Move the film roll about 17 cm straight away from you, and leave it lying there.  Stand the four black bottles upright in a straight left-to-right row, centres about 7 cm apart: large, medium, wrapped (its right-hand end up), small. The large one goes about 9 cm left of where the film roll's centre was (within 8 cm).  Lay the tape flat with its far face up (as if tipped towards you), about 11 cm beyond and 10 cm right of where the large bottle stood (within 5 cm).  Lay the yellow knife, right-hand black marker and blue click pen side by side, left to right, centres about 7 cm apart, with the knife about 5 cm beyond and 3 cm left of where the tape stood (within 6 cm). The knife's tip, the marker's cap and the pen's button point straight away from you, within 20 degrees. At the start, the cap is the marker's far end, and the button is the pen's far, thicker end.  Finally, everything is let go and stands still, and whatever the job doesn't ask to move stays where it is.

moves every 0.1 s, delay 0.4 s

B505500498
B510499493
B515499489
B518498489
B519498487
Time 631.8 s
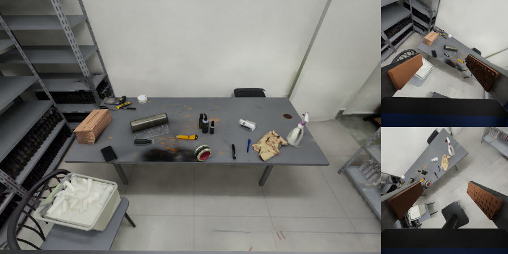C543 R627560308500581559575539447076 L370563332503563578588462528075 E500543

B519497486
B519497486
B519497486
B519497486
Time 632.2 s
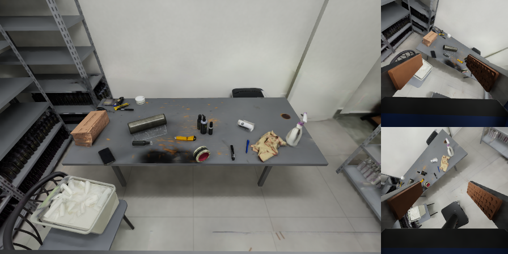C543 R628562309499581559576539448076 L371564330502563578588462529075 E500543

B519498486
B519498486
B519498486
B519497486
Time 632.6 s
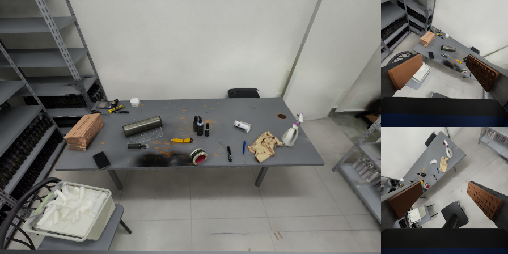C543 R622564306500581559575539446076 L365566331503563578588462528075 E500543

B519497486
B519497486
B519497486
B519497486
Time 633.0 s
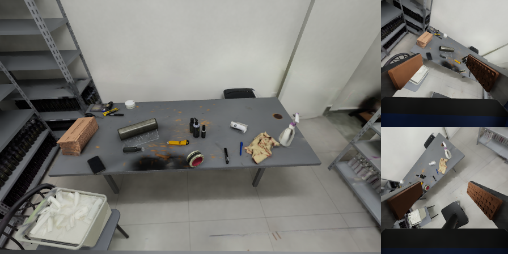C543 R631563309500581559575539447076 L374565332502563578588462528075 E500543

B519498486
B519498486
B519498486
B519497486
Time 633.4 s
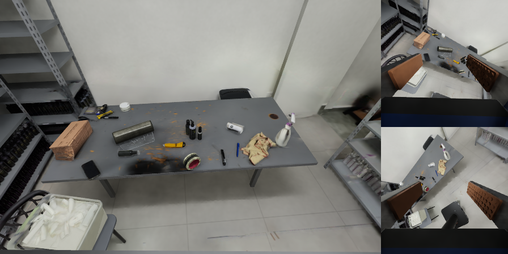C543 R626564308500581559575539446076 L369566333503563578588462528075 E500543

B519497486
B519497486
B519497486
B519498486
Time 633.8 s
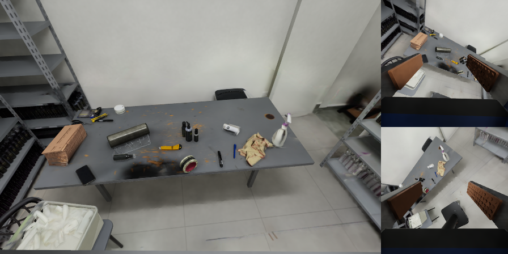C543 R629567313499581559576539448076 L372569333502563578588462529075 E500543

B519498486
B519498486
B520498486
B520497486
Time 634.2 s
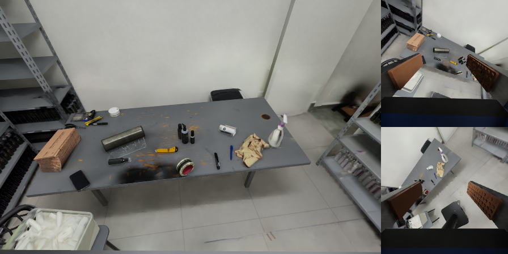C544 R629565312499581559576539448076 L372567333502563578588462529075 E500543

B520497486
B519497486
B519498486
B519498486
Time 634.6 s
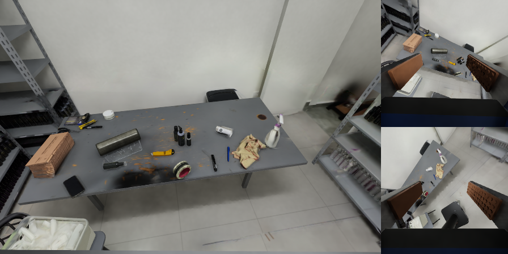C543 R627564312499581559576539448076 L370566331501563578588462529075 E500543

B519498486
B519497486
B519497486
B519497487
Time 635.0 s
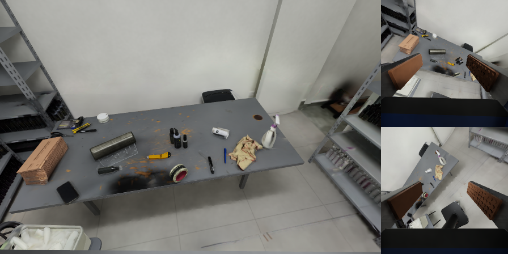C543 R628564309499581559575539447076 L371566332502563578588462528075 E500543

B519498486
B519498486
B519498486
B519498486
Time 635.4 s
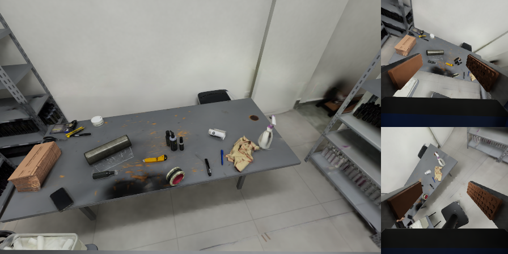C543 R627564308499581559576539447076 L370566330502563578588462529075 E500543

B519498486
B519497486
B519497486
B520497486
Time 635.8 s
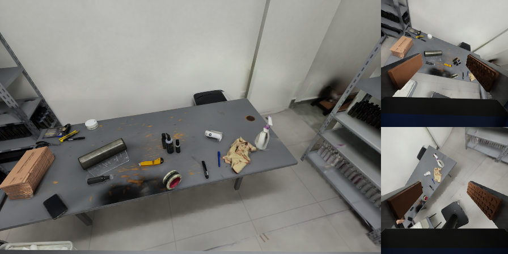C543 R626565309500581559575539447076 L370567334503563578588462528075 E500543

B520498486
B520498486
B519498486
B519498486
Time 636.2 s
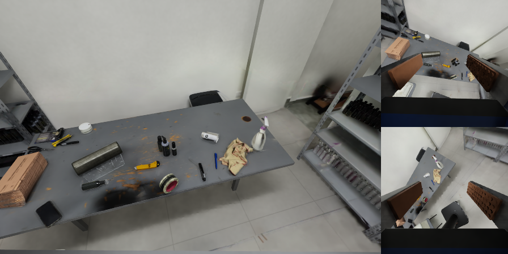C543 R622566308499581559576539448076 L365568327501563578588462529075 E500543

B519498486
B519498486
B519498486
B519497486
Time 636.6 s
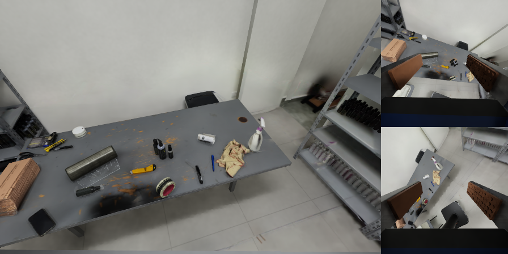C542 R631561314499581559575539447076 L374563336502563578588462529075 E500543

B519497486
B519497487
B519498486
B519498486
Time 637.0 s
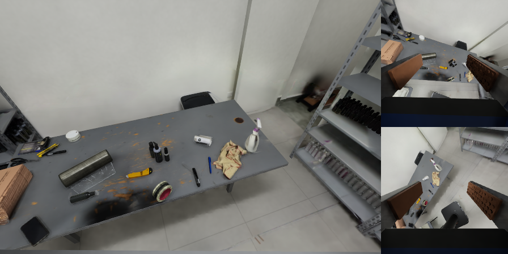C543 R624567306499581559575539447076 L367569328502563578588462528075 E500543

B519498486
B520498486
B520498486
B520498486
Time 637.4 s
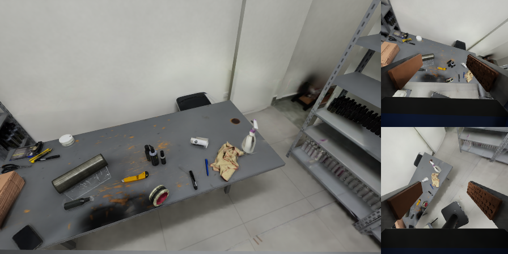C543 R627564310499581559575539447076 L370566333502563578588462528075 E500543

B519498486
B519498486
B519498486
B519498486
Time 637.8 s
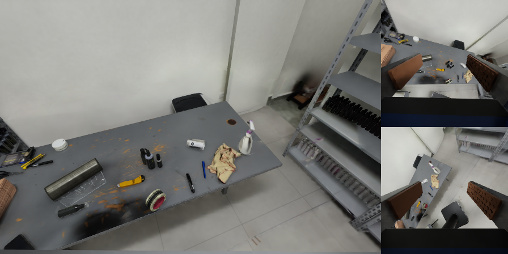C543 R627563306500581559575539447076 L370565329502563578588462528075 E500543

B519498486
B519498486
B519498486
B519497486
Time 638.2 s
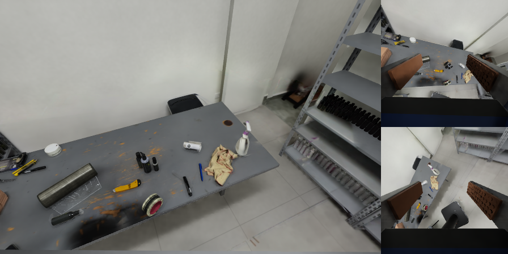C543 R628563311499581559575539447076 L372565334502563578588462528075 E500543

B519497486
B520498486
B520498486
B520498486
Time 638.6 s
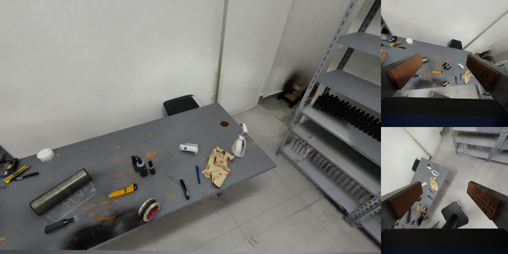C542 R623564314499581559576539448076 L365566333501563578588462529075 E500543

B519498486
B519498486
B519498486
B519498486
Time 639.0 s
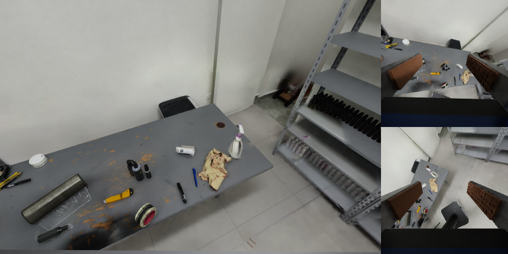C543 R627564310500581559575539447076 L370566334503563578588462528075 E500543

B519498486
B519498486
B519498486
B519498486
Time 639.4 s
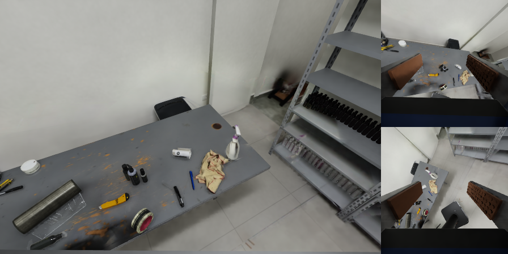C543 R631564312499581559576539448076 L374566333502563578588462529075 E500543

B519498487
B520498486
B520498486
B520498486
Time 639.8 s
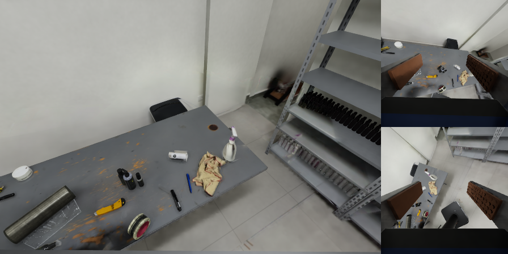C543 R627563309500581559575539447076 L370565332503563578588462528075 E500543

B519498486
B519498486
B519498486
B519498486
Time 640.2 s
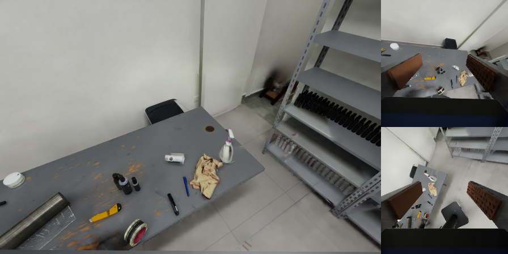C543 R628566310500581559575539447076 L372568333502563578588462528075 E500543

B519498486
B519498486
B519498486
B519498486
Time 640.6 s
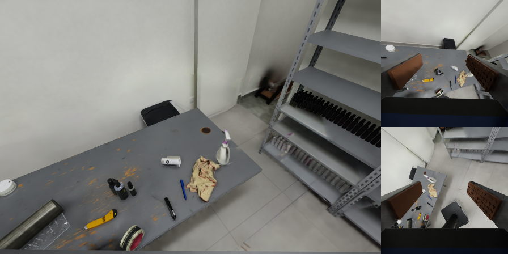C543 R627562307500581559575539447076 L371564331503563578588462528075 E500543

B519498486
B519498486
B520498486
B520498486
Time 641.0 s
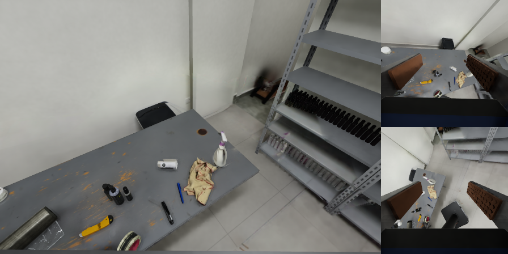C543 R626566310500581559575539447076 L369568332502563578588462528075 E500543

B520498486
B519498486
B519498486
B519498486
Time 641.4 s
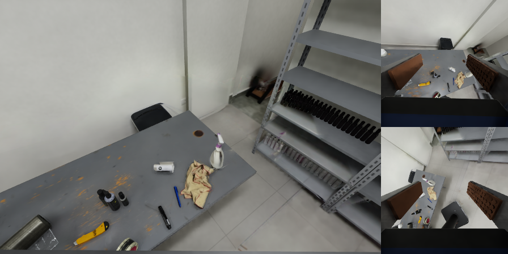C543 R625563310499581559576539447076 L368565332502563578588462529075 E500543

B519499486
B519499486
B519499486
B514499490
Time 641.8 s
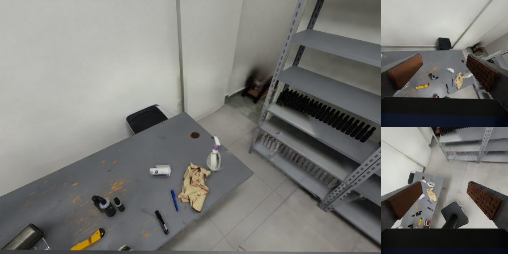C544 R626565312499581559576539448076 L369567331501563578588462530075 E500543

B509499494
B505499497
hold
hold
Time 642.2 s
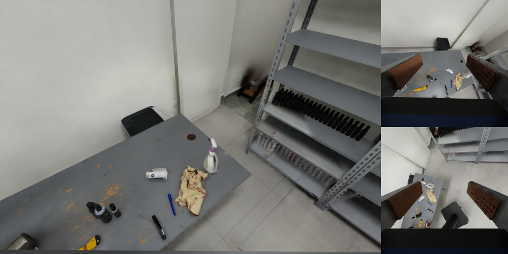C543 R629564312499581559576539448076 L371566331501563578588462529075 E500543

E701543
E701543
E654516
E584502
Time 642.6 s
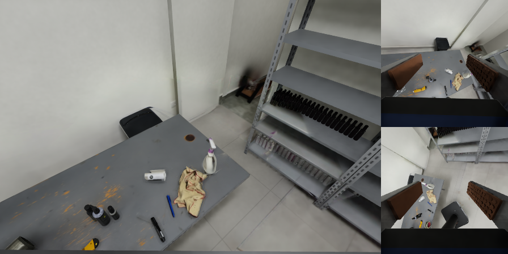C543 R628564311499581559576539448076 L370566332502563578588462529075 E509545

E522500
hold
hold
hold
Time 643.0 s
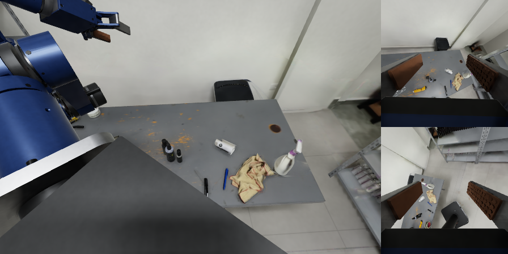C552 R644560223533581549532539414076 L445562387546563563589462474075 E537552

L499501500499500500500
L498503501497499501500
L498504501496498501500
L496507501495498502500
L496508501494498502500
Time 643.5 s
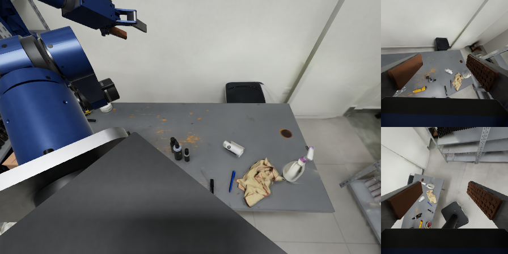C552 R643560212536581546526539412076 L457562390550563559586462467075 E540552

L496509500492498502500
L497510500490497502500
L497512499489496502500
L498514497488496502500
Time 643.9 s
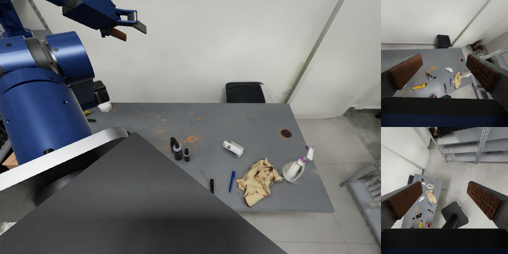C552 R643560212536581546526539412076 L456565391548568556588461473075 E540552

L499515496486495502500
L499517495484494502500
L501518494483493502500
L502520492482492502500
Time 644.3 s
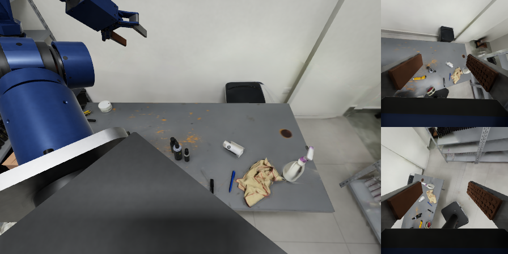C552 R643560212536581546526539412076 L456569390544577546589458484075 E540552

L503521491481490502500
L503523491480488502500
L504525491479487503500
L505526491478484503500
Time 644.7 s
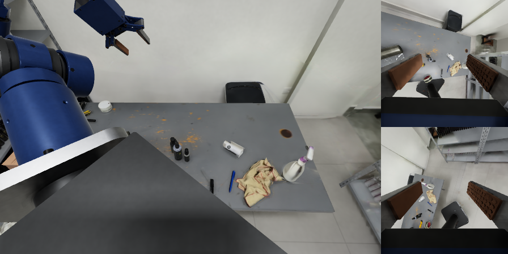C552 R643560212536581546526539412076 L457576388539587530590458505075 E540552

L505527491478483503500
L504528492479482503500
L504530493479480504500
L503532494479479505500
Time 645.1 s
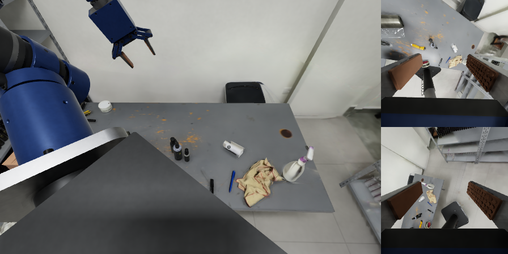C552 R643560212536581546526539412076 L460586384533594509586466537075 E540552

L501533496480478505500
L500534497482477506500
L498535498483478507500
L496534498484479506500
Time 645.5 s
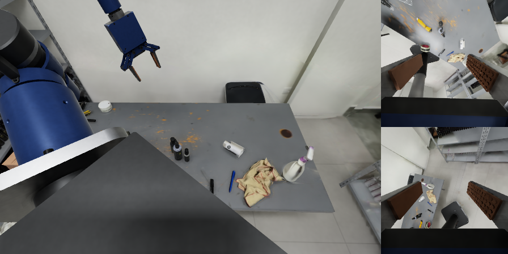C552 R643560212536581546526539412076 L462598381530595488571486569075 E540552

L494534499486479506500
L493533499488480507500
L492530499489482507500
L491527500491484506500
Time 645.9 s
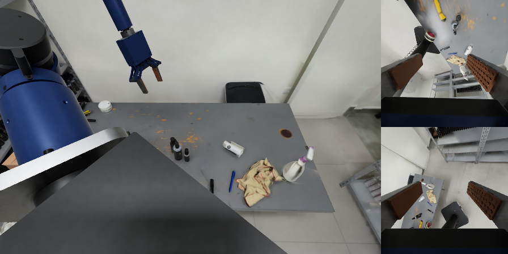C552 R643560212536581546526539412076 L463612381529592474543511590075 E540552

L491524500493486505500
L492519499494489504500
L493514499495492504500
L496508500498496502500
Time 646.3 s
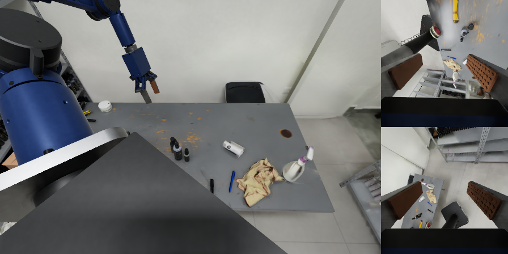C552 R643560212536581546526539412076 L460625381529590468514529595075 E540552

L499503500
hold
hold
hold
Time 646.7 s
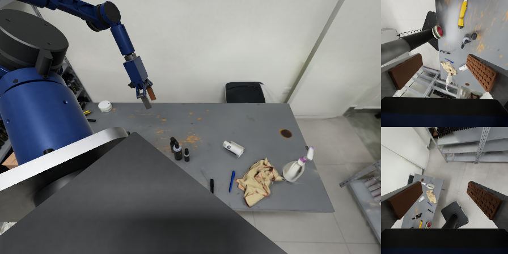C552 R643560212536581546526539412076 L457631381529589466501535594075 E540552

hold
L501504502499498500500
L503513508497492501500
L504526514494484502500
L502542520491477504500
L496559524490471506500
L485575526490466508500
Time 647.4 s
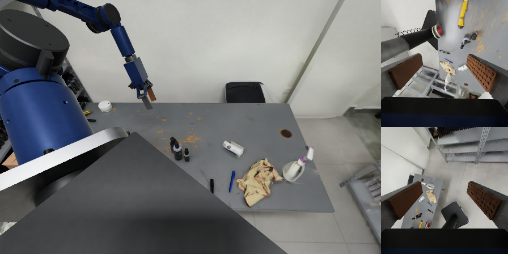C552 R643560212536581546526539412076 L458634383531589466495537593075 E540552

L468589524489461511500
L448601517490458514500
L427607508491457516500
L406605494493457519500
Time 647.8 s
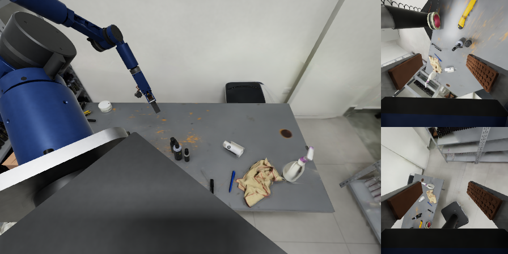C552 R643560212536581546526539412076 L456658394538587470454546576075 E540552

L390597480495459521500
L383582467496462520500
L385565458497467520500
L398546456498473518500
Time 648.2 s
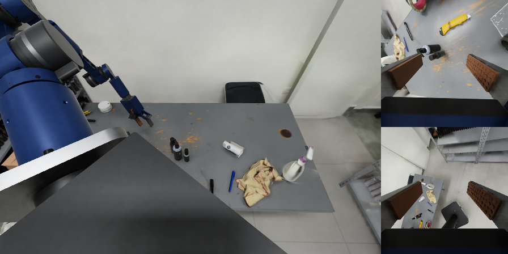C552 R643560211537581546525539411076 L426702401532594485409535523075 E540552

L423529462500481513500
L454515475500489508500
L483505489499496503500
L497501498
